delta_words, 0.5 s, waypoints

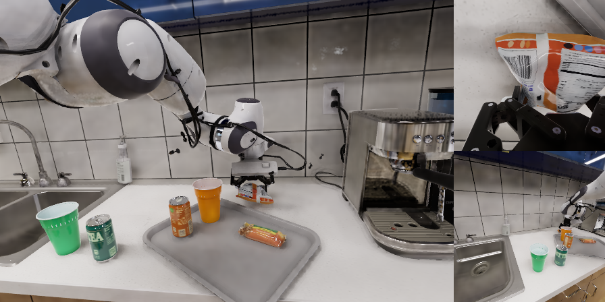R 67 370 791, 2 96 27, -100 0 8, 87. Camera 395, -2 26 97, 100 7 0

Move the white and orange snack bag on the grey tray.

R right 2 up 3 away 2 tipaway 0
